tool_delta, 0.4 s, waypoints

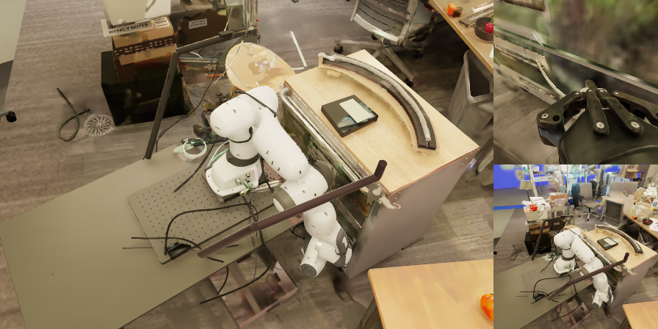R 398 1702 974, 44 42 79, 88 -1 -48, 1. Camera 1239, 0 78 62, 100 0 0

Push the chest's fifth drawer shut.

R505507512501497500499
